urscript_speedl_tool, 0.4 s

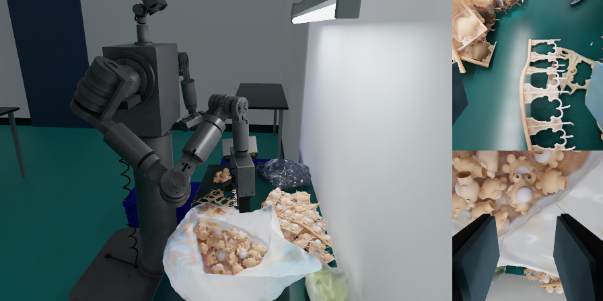R 49 474 855, 5 100 2, -10 -2 99, 34. L 68 586 1361, 7 68 -73, -99 11 1, 73. Camera 715, 0 34 94, 100 0 0

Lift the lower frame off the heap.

speedl(in_tool([-0.205, 0.147, 0.034, -0.09, -0.28, -0.77]), a=5) # right
rq_move(153) # right
speedl(in_tool([0.165, -0.049, 0.001, 0.03, 0.02, 0.37]), a=5) # left
rq_move(28) # left
